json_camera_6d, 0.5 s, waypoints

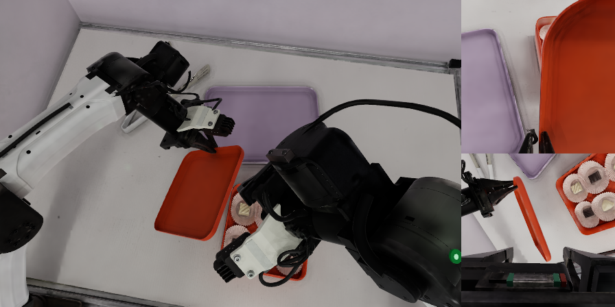R 40 71 450, -45 7 89, 60 76 24, 60. L -40 -12 650, 65 51 56, -34 86 -39, 2. Camera 758, -1 -37 -93
{"right": {"position": [0.040, 0.071, 0.450], "rotation": [0.663, -0.644, 0.382, 0.601, 0.762, 0.240], "gripper": 0.060}, "left": {"position": [-0.040, -0.012, 0.650], "rotation": [0.677, -0.065, -0.733, -0.339, 0.857, -0.389], "gripper": 0.002}}

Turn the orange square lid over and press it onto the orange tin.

{"right": {"position": [0.019, 0.082, 0.445], "rotation": [0.377, -0.853, 0.360, 0.786, 0.500, 0.363], "gripper": 0.060}, "left": {"position": [0.002, -0.027, 0.609], "rotation": [0.458, -0.132, -0.879, -0.392, 0.858, -0.333], "gripper": 0.000}}
